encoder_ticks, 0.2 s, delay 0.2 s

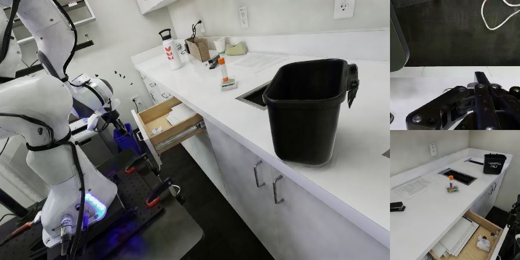R joints 55 22 0 -146 -50 170 116, 225 375 -93, 16 -1 -99, 21 98 3, 0. Camera 117 -573 337, 39 76 -52, 76 -59 -29
2670,2300,2053,385,1482,3980,3365,0

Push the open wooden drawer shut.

2721,2383,2004,442,1439,4000,3424,0
